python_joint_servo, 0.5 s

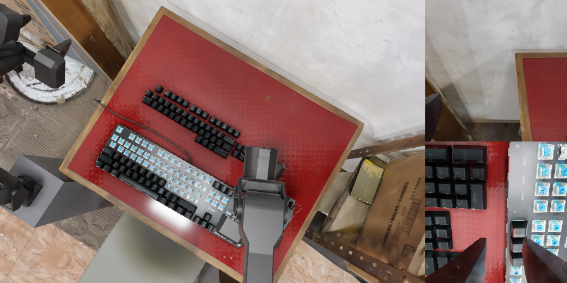R joints 25 100 82 -70 0 114, 296 -168 119, 4 3 -100, -100 -2 -4, 23. L joints 1 69 74 -43 -1 1, 352 320 290, 78 3 -63, 2 -100 -2, 86. Camera 292 -84 890, 8 6 -99, 53 -85 0
right.servo_j([0.440, 1.740, 1.438, -1.220, -0.002, 1.991])
right.gripper.move(0.023)
left.servo_j([0.021, 1.205, 1.287, -0.759, -0.009, 0.020])
left.gripper.move(0.086)

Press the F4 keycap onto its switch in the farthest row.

right.servo_j([0.428, 1.731, 1.446, -1.237, -0.007, 1.979])
left.servo_j([0.004, 1.244, 1.315, -0.774, -0.007, 0.055])
